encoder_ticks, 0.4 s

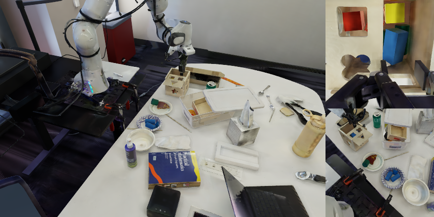R joints 37 36 5 -120 -8 156 48, 423 386 146, 0 0 -100, 1 100 0, 39. Camera 733 -928 984, -25 72 -65, 95 33 0
2468,2460,2101,682,1952,3822,2591,39

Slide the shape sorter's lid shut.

2422,2388,2106,582,1955,3853,2547,0
